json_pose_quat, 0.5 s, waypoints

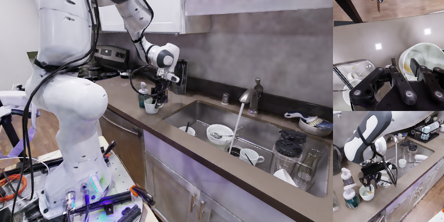R 436 242 59, -33 9 -94, 1 100 9, 35. Camera -22 -492 468, 53 71 -46, 80 -60 -1
{"arm": {"position": [0.436, 0.242, 0.059], "rotation": [0.169, 0.001, -0.985, -0.043], "gripper": 0.035}}

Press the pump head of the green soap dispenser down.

{"arm": {"position": [0.445, 0.274, 0.171], "rotation": [0.109, -0.095, -0.989, -0.031], "gripper": 0.000}}
